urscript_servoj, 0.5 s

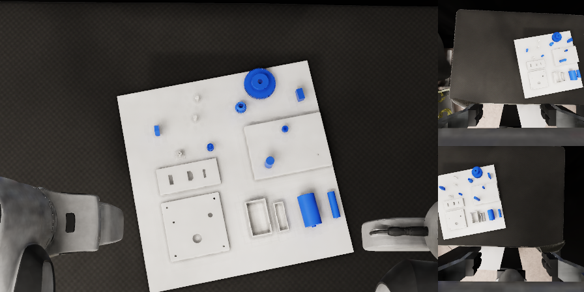R joints 0 -39 -1 -159 0 120 45, 325 -251 303, -2 1 -100, 0 -100 -1, 78. L joints 1 -39 1 -157 0 121 45, 339 255 321, 5 -1 -100, 2 -100 2, 78. Camera 276 35 1121, 21 0 -98, 0 -100 0
servoj([0.0066, -0.6762, -0.0119, -2.7794, 0.0047, 2.0858, 0.7773]) # right
rq_move(0) # right
servoj([0.0089, -0.6815, 0.0154, -2.7484, -0.0065, 2.1124, 0.7895]) # left
rq_move(0) # left

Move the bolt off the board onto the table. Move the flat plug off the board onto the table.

servoj([0.0508, -0.4833, 0.0151, -2.7456, 0.0235, 2.2496, 0.7855]) # right
rq_move(144) # right
servoj([-0.0044, -0.4947, -0.0186, -2.7240, -0.0264, 2.2678, 0.7434]) # left
rq_move(154) # left
